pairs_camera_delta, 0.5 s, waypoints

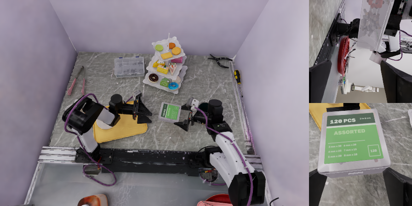R 125 64 897, -91 -18 38, 34 -85 41, 90. L -26 73 910, 100 8 4, 7 -53 -85, 80. Camera 972, 1 -46 -89

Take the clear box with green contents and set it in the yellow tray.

R: position x=-12 y=+22 z=-3 rotation rx=-1.1 ry=-3.6 rz=-4.3 grip=-15 | L: position x=+7 y=-3 z=-12 rotation rx=+5.0 ry=+4.7 rz=+1.9 grip=+1
